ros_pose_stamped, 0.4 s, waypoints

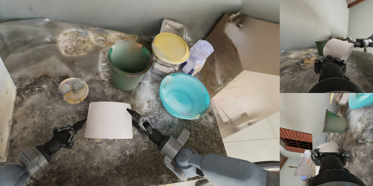R 455 -181 133, 74 65 -15, 2 -25 -97, 103. L 443 -20 110, 66 -75 -11, -75 -66 -2, 0. Camera 144 0 857, 47 -29 -84, -14 -96 25
right_pose: {position: {x: 0.4553, y: -0.1811, z: 0.1329}, orientation: {x: -0.720, y: 0.240, z: -0.327, w: 0.562}}
right_gripper: {position: 0.1032}
left_pose: {position: {x: 0.4427, y: -0.0197, z: 0.1102}, orientation: {x: 0.677, y: -0.314, z: 0.610, w: 0.268}}
left_gripper: {position: 0.0000}

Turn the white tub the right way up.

right_pose: {position: {x: 0.4364, y: -0.1919, z: 0.1146}, orientation: {x: -0.736, y: 0.243, z: -0.300, w: 0.557}}
right_gripper: {position: 0.1005}
left_pose: {position: {x: 0.4285, y: -0.0096, z: 0.1006}, orientation: {x: 0.681, y: -0.321, z: 0.595, w: 0.282}}
left_gripper: {position: 0.0003}
